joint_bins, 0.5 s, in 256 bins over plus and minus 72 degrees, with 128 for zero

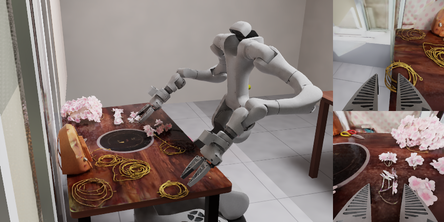R joints -120 -32 20 -137 53 -54 -21, 461 -352 25, 75 -3 -67, -3 -100 0, 85. L joints 126 56 -36 -118 -71 44 12, 494 494 75, 74 5 -67, 6 -100 0, 51. Camera 993 1630 821, -32 -88 -34, -94 34 0

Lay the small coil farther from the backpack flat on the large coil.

127 130 137 119 137 119 123 183 120 132 139 135 129 124 128 98
